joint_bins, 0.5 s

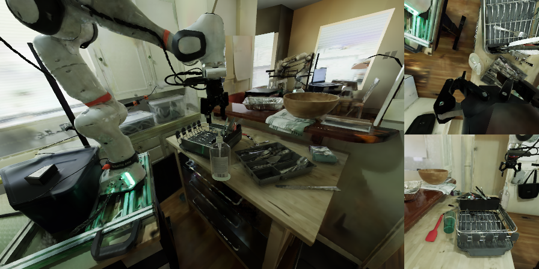R joints -16 -15 -6 -133 -1 118 45, 428 -177 312, -1 1 -100, 92 39 0, 85. Camera 183 -654 505, 31 85 -43, 92 -39 -10

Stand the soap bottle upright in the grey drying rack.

128 130 127 127 128 131 126 255
